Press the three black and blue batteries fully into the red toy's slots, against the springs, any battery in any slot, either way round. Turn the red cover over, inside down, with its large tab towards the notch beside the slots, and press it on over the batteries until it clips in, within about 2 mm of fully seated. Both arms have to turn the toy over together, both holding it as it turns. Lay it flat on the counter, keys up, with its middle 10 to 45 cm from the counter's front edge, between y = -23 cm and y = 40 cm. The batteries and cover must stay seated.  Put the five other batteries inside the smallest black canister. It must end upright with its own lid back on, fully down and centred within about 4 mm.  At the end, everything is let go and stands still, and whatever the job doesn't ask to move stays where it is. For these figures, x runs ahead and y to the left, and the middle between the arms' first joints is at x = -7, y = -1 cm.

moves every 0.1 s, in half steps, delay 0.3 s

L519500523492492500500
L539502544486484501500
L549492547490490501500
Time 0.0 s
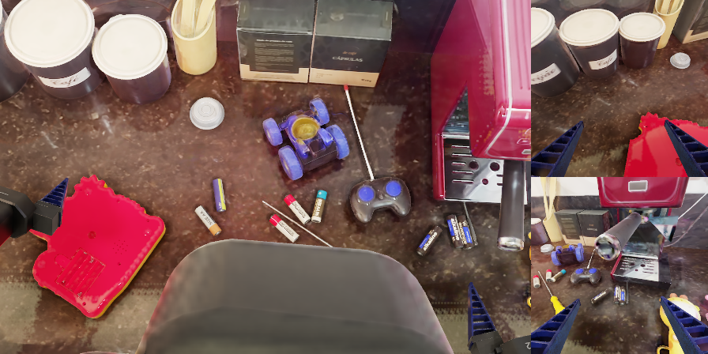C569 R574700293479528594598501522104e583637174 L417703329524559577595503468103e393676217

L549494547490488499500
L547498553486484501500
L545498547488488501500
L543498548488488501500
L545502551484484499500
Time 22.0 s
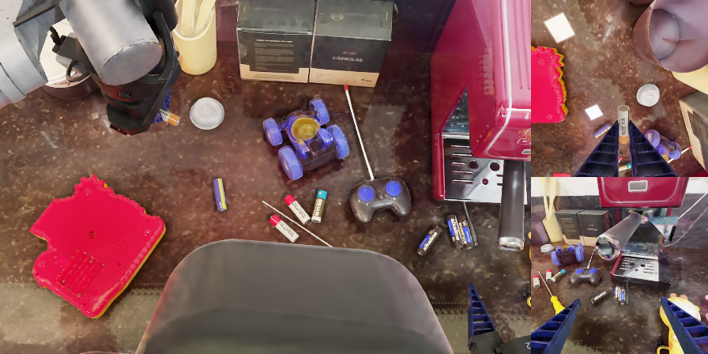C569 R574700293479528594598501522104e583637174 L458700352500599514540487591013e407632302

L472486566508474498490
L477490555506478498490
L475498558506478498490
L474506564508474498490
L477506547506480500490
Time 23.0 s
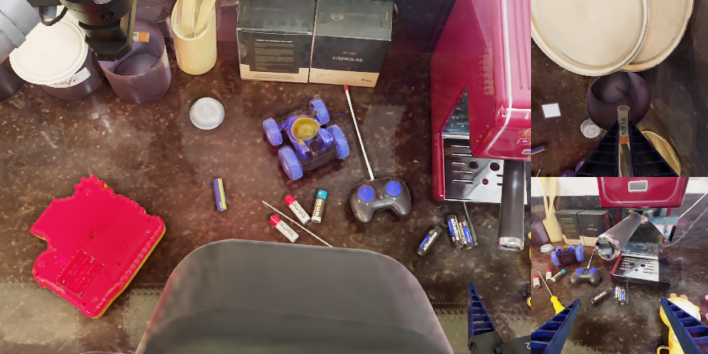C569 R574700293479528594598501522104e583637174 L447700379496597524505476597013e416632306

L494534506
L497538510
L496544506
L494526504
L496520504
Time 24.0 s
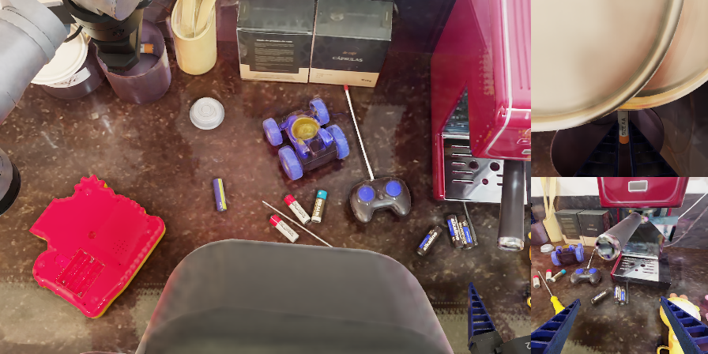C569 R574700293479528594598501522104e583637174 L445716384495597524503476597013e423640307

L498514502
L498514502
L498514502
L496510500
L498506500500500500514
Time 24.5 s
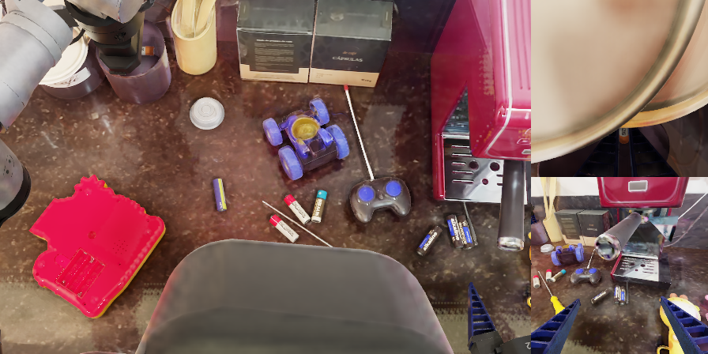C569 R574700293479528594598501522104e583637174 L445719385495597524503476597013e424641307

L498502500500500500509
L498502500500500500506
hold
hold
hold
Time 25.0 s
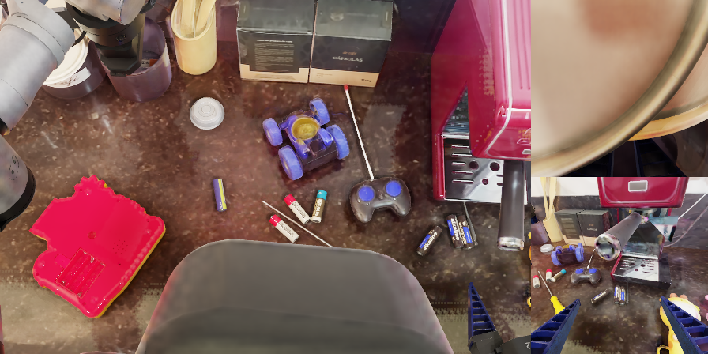C569 R574700293479528594598501522104e583637174 L445720385495597524503476597022e425642307

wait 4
L503454488
L505408476
L513386475
L520390473502506500500
L524424467500518500510
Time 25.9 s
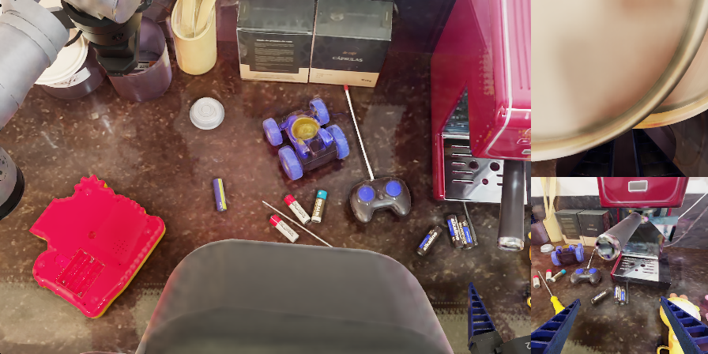C569 R574700293479528594598501522104e583637174 L444712382494597523502477597022e421639306

L530456464498528502510
L531484454494534504506
L535492454494536502500
L535500452494538502500
L535506450492540504500
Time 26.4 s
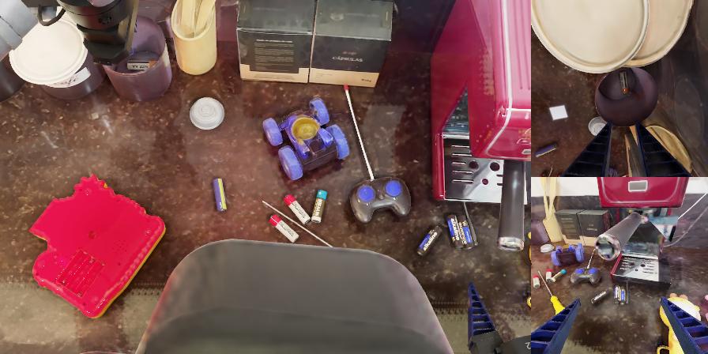C569 R574700293479528594598501522104e583637174 L450696373497597522519479596031e413631305

L535512448492538504500
L533516450494538502500e496516498
L533524448492540502500
L535526450492538502500
L537528448494538504500
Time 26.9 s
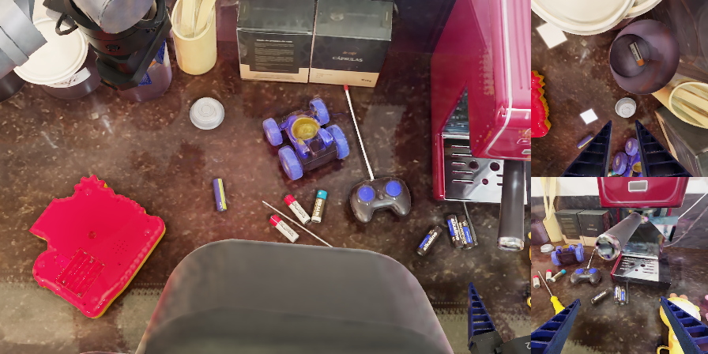C569 R574700293479528594598501522104e583637174 L458698361501599516551485584031e411632304

L533530448494538504500
L535530448492540504500
L533530448492540504500
L533530446492540504500
L533530446492538502500
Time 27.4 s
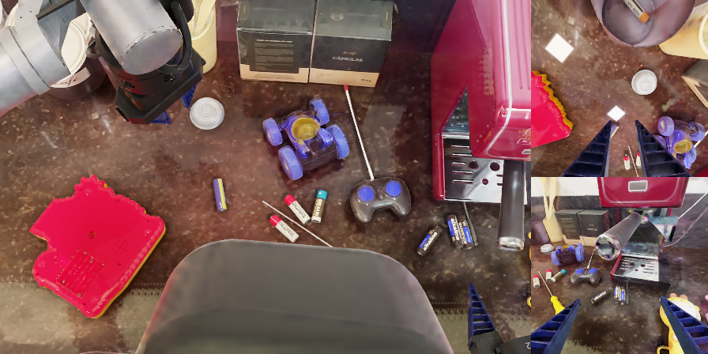C569 R574700293479528594598501522104e583637174 L466705348502599510578492562031e412636304

L531528452494534502500
L526524460494530502500
L522518467496526502500
L513510481498514502500
L509508483498510502500
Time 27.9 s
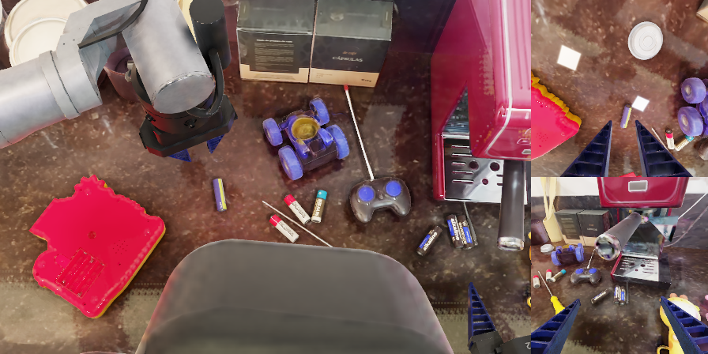C569 R574700293479528594598501522104e583637174 L474712336502600503594497535031e416639305

L509508483498512502500e508492504
L511510483498514502500e508490504
L511506489500512500500
L509504489498508500500
L507502490498506500500
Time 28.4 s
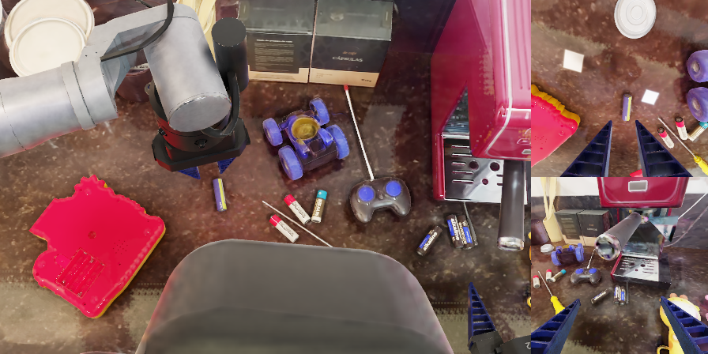C569 R574700293479528594598501522104e583637174 L477715332500600501597499523031e418640306

L505504490500506502500
L506504492500508502500
L507504490498508500500
L506500494
hold
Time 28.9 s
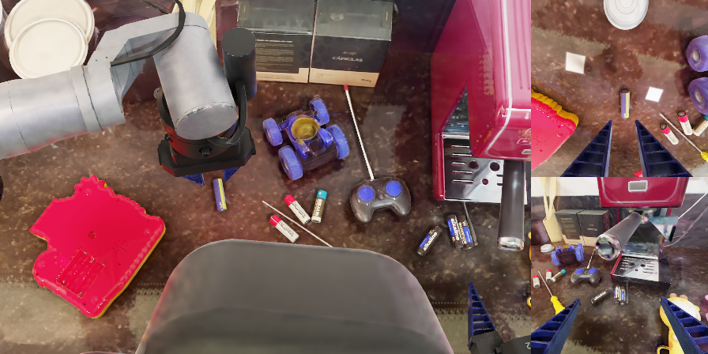C569 R574700293479528594598501522104e583637174 L478717329500600500598500517031e419640306

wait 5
L500518502
L502534504500496500500
L498530500
L498524500
L500526504
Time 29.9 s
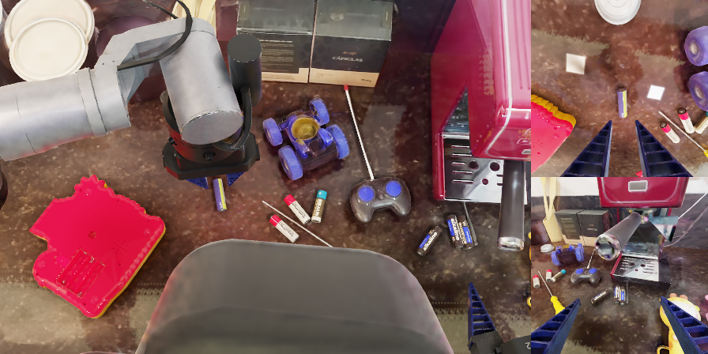C569 R574700293479528594598501522104e583637174 L479720329500600500599500516031e420641306

L498526502
L498518500
L498514500
L500514500
L498514502
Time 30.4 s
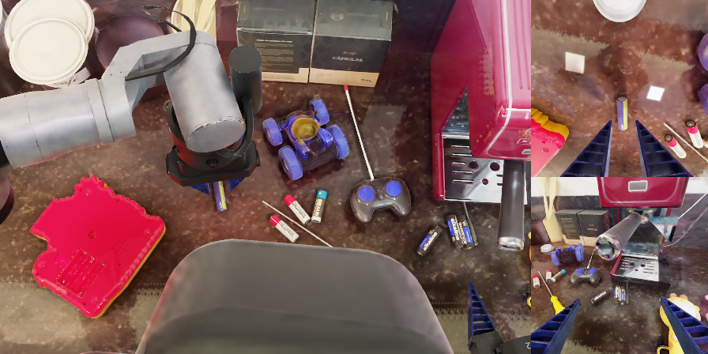C569 R574700293479528594598501522104e583637174 L479725329500600499598500517031e421644306

L498514500
L498514500
L500514500
L498510502
L498506500500498500469
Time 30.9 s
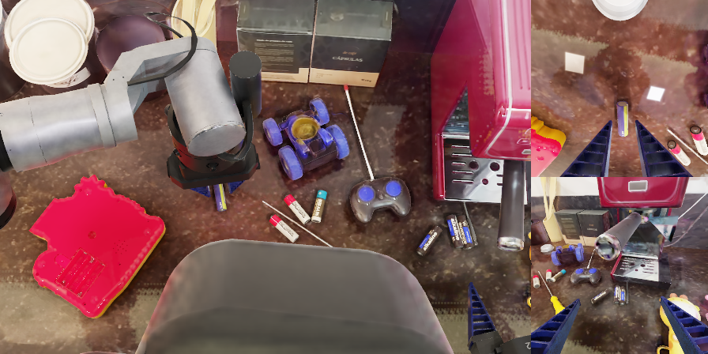C569 R574700293479528594598501522104e583637174 L479728329500600499598500517031e421646305

L498504500500498500469
L498502500500500500483
L498502500500500500488
L500502500500500500488
L500502500500500500488
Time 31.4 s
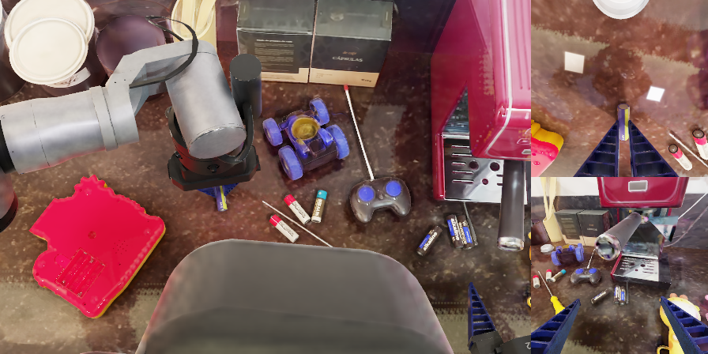C569 R574700293479528594598501522104e583637174 L479729329500600499598500518013e421645305

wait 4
L498464502
L498426502
L497412518504490498490
L491426525506482498490
L478448535506474498490
L477460543508470498490
L471466550508464498490
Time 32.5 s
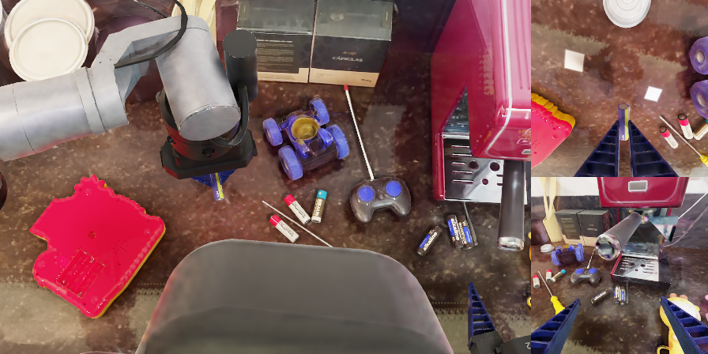C569 R574700293479528594598501522104e583637174 L477715331501600500597499525013e419640306

L469466552508464496490
L467468552508462496490
L469468552508462496490
L471466552508462496490
L469466554508462498490
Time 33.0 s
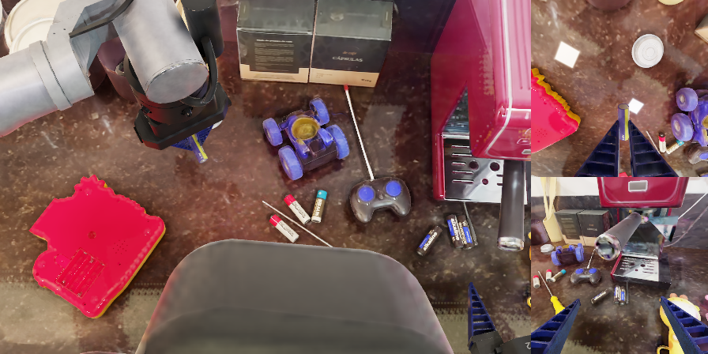C569 R574700293479528594598501522104e583637174 L469707343502600507584494554013e414635305

L469468552508462498490
L469468552508462496490
L467470552508462496490
L469472554508462496490
L469478552508462496490
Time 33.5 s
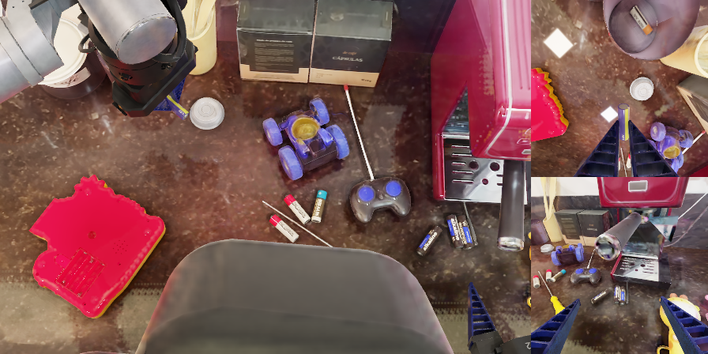C569 R574700293479528594598501522104e583637174 L461700356502599514560488579013e411632304

L469482552508462496490
L469488552508462498490
L469492552508462496490
L473498548506466496490
L471502546506468498490
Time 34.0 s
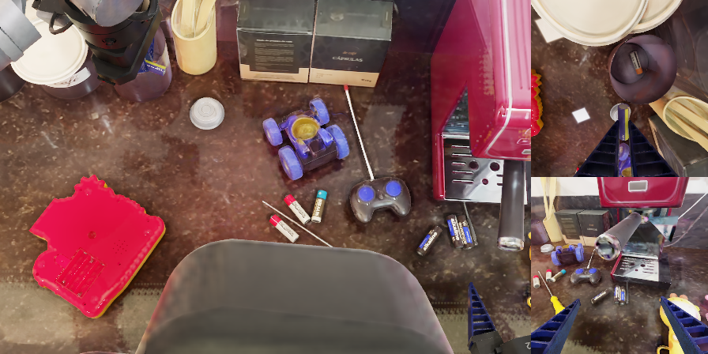C569 R574700293479528594598501522104e583637174 L452696369498598520529481594013e412630304

L482518537506476498490
L484532531504482498490
L491550521500490500490
L493558518
L497558514
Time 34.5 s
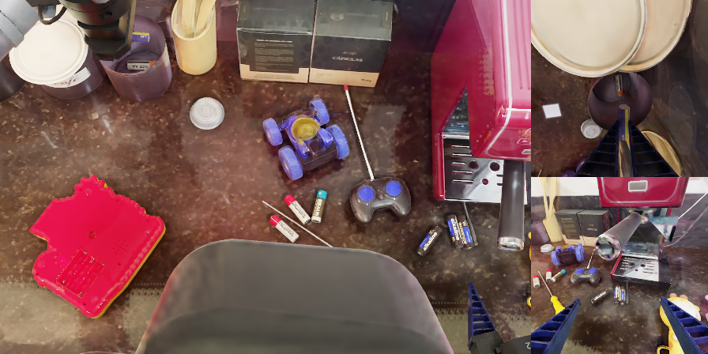C569 R574700293479528594598501522104e583637174 L447700379496597524505476597013e416632305

L495550510
L496538508
L498520506
L500516506
L500518506
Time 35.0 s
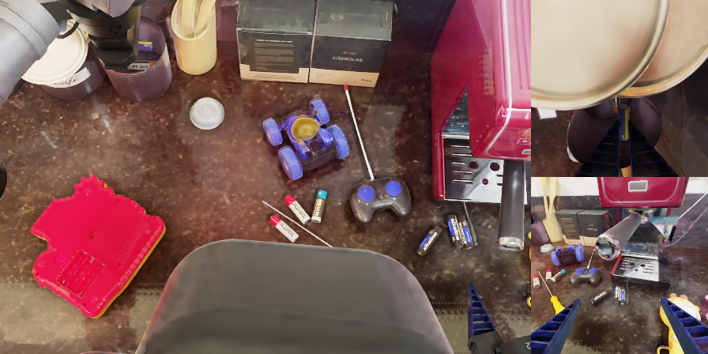C569 R574700293479528594598501522104e583637174 L445713383495597524503476597013e420638307

L500520504
L498516504
L500512502
L498510502
L500508502
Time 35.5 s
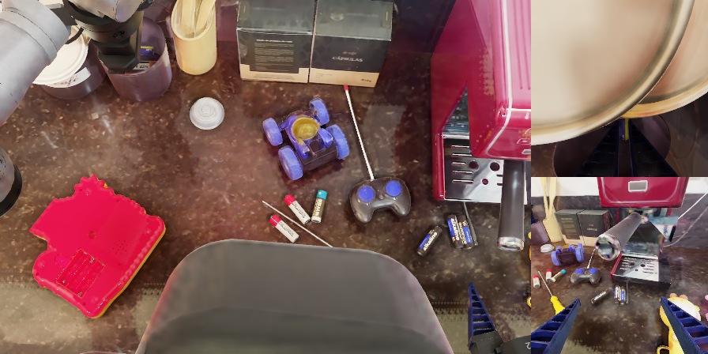C569 R574700293479528594598501522104e583637174 L445718384495597524503476597013e423640307

L500508502
L500510504
L500506502
L500502500500500498514
L500500500500500498509
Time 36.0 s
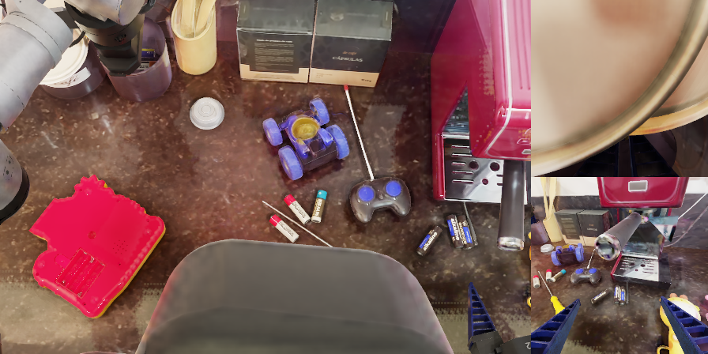C569 R574700293479528594598501522104e583637174 L445720385495597524503476597013e424641307

L502498502500500500506
L504496502
L504496502
hold
hold
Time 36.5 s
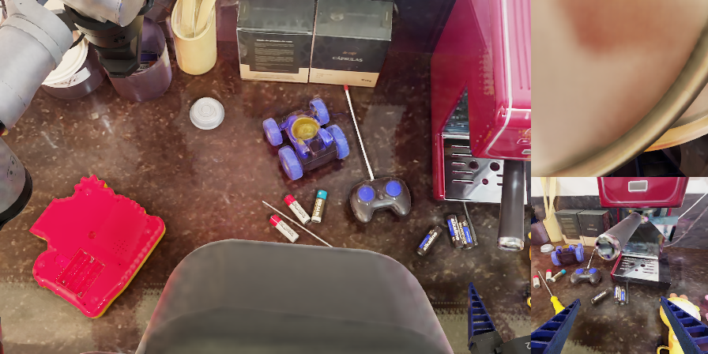C569 R574700293479528594598501522104e583637174 L445721385495597524503476597022e424641307

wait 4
L503456488
L505412478
L509390477
L514396473
L528428464500510498510
L541460453500516498510
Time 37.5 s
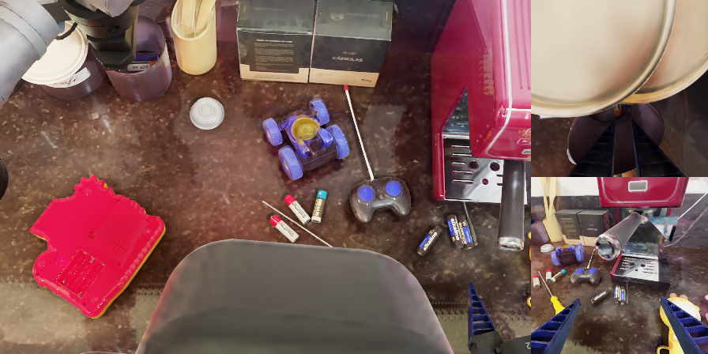C569 R574700293479528594598501522104e583637174 L445707381495597523502477597022e419636306

L537482456498514500506
L537496456496514500500e490510495
L543504449496516500500
L551510443496520498500
L530506464498512500500
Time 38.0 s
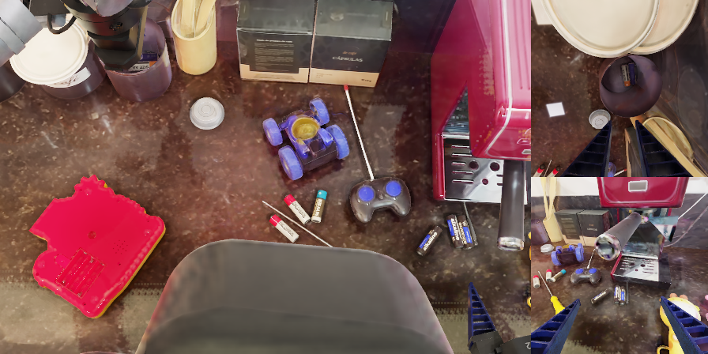C569 R574700293479528594598501522104e583637174 L453695371497597523511478597031e412631304

L526510466498510500500
L537518456498514500500
L545524443496518500500
L547524443496520500500
L547524445496518500500
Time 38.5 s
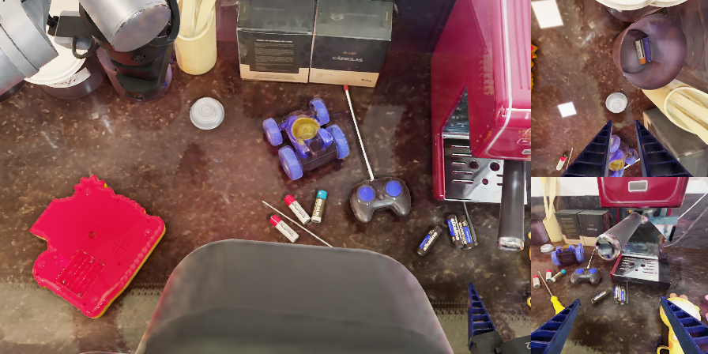C569 R574700293479528594598501522104e583637174 L463698360500598521523479595031e412633304

L545526445496518500500
L526518464498512500500
L528516464498510498500
L537520456496514498500
L547526443496518500500
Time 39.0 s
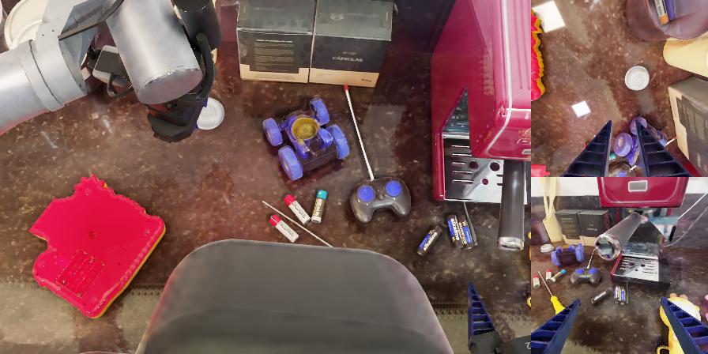C569 R574700293479528594598501522104e583637174 L474703347503598518537482591031e413636304

L528516464498510500500
L528516464498512500500
L535520456496514500500
L547526441494518500500
L526516466498510500500
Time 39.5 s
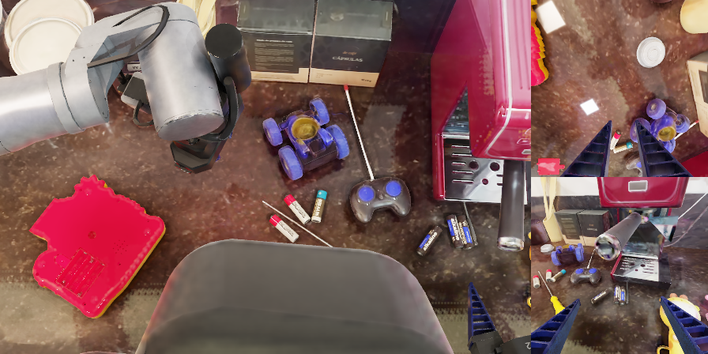C569 R574700293479528594598501522104e583637174 L482707338505599516546483587031e416639305

L526516464498512500500
L537520454496514498500
L545524445496516498500
L526516466498510500500
L520514471498510500500
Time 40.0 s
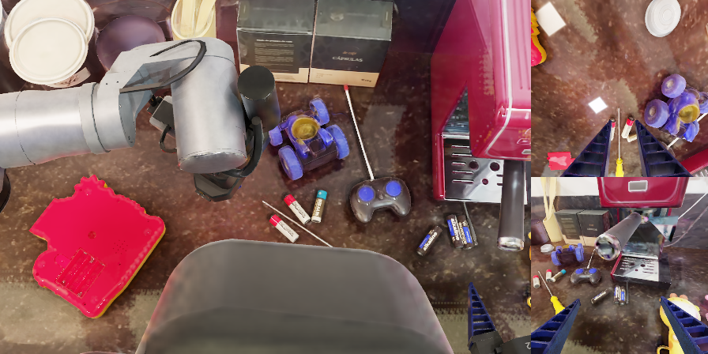C569 R574700293479528594598501522104e583637174 L492711326507599512557486581031e421642306

L520512473498510500500
L522512471498508500500
L519510479498506500500
L515508481498506500500
L511506487
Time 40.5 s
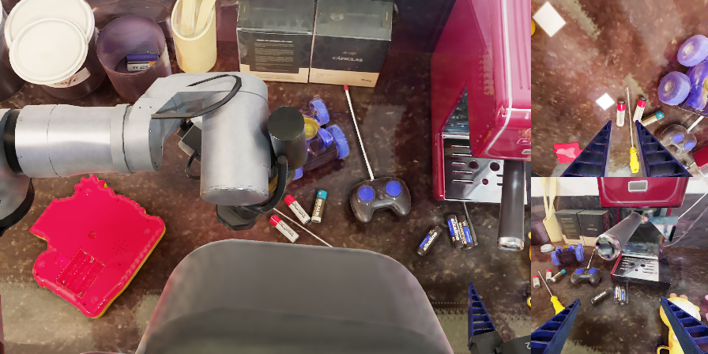C569 R574700293479528594598501522104e583637174 L498715319508599510563487576031e426644307

L507504490500504500500
L508504492
L508504492
L507504490498504498500
L507504490
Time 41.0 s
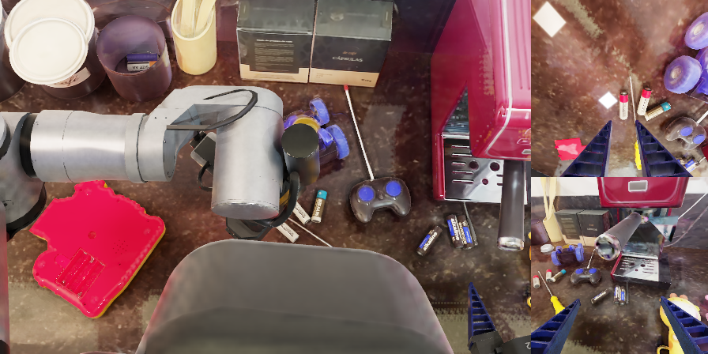C569 R574700293479528594598501522104e583637174 L500716316508599509566488574031e428646307

L506504492
L504502494
L502502496
hold
hold
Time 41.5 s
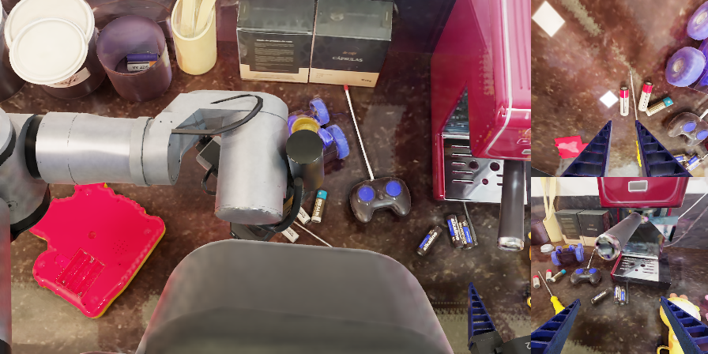C569 R574700293479528594598501522104e583637174 L502717314509599509567488573031e428647306

hold
L498518500508502494500
L498534502513502489500
L492528494508500494500
L496522496504500496500
L500522502504500496500
L498524500504500496500
L498514500
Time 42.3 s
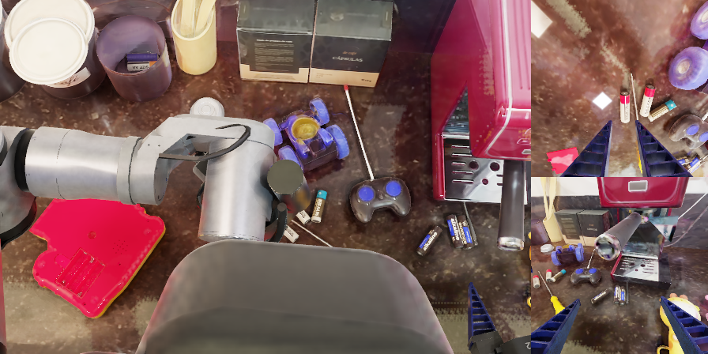C569 R574700293479528594598501522104e583637174 L502722315515598516567478571031e425650305

L498512500
L500512502
L500514502
L500512504
L500512504
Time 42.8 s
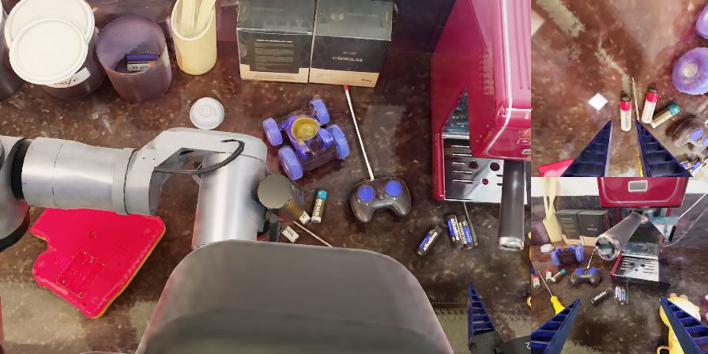C569 R574700293479528594598501522104e583637174 L502726315517597517566476571031e423652304

L500512504
L500510502
L500504502500500500469
L500502502500500500469
L500500502500498500483
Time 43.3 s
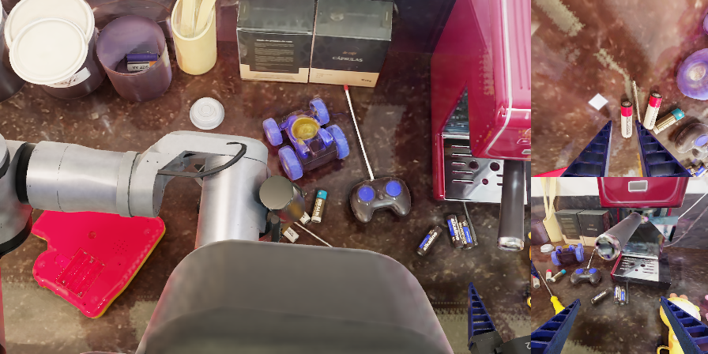C569 R574700293479528594598501522104e583637174 L502728315517597517566476571031e424653303

L498500502500498500488
L498500502500500500488
L498500502500500500488
L498500500
L500500500
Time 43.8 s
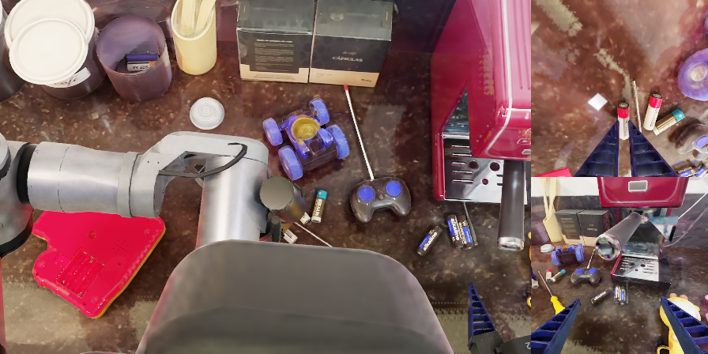C569 R574700293479528594598501522104e583637174 L502729315517597517566476571013e423653304

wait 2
L494464494
L485426487
L478414507502496500490
L469426524502492500490
L463450544504486500490e470482496
L461468552502484500490e471492492
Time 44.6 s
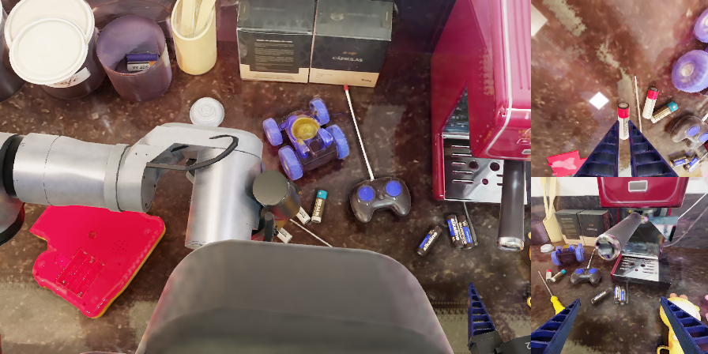C569 R574700293479528594598501522104e583637174 L499718314516597517565477573013e420649304

L457480553500484500490
L472486536502490500490
L474486534500488502490
L465482546500486502490
L456476561502482502490
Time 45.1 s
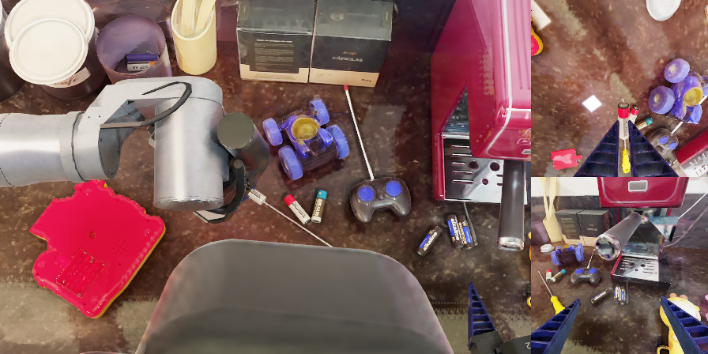C569 R574700293479528594598501522104e583637174 L489710325513597520556476580013e414644303

L472486538502488500490
L474484538502490500490
L465482546500486500490
L455476559500482500490
L472484538502488500490
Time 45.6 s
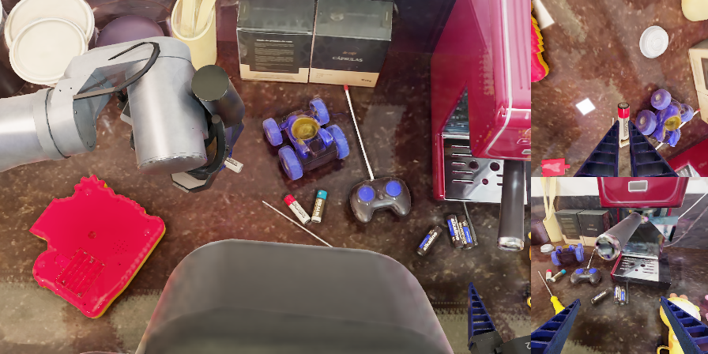C569 R574700293479528594598501522104e583637174 L481706335510597521547477585013e410640302

L472484538502488502490
L465480546500486502490
L455474559502482502490
L472484538502488500490
L474484538500490500490
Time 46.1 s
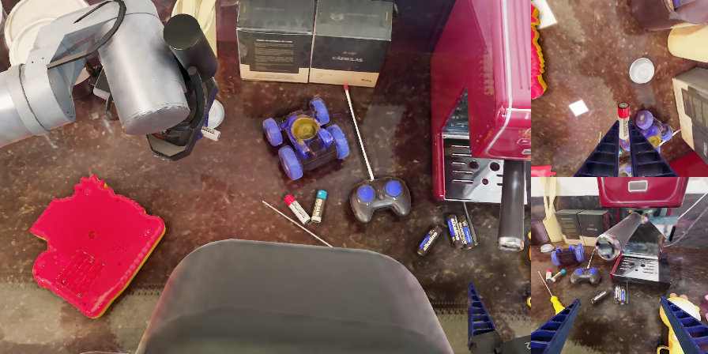C569 R574700293479528594598501522104e583637174 L471702347506597522535477591013e408638302

L465482548500486500490
L457476559502482500490
L472484536502488500490
L472488536502488502490
L463490548500486502490
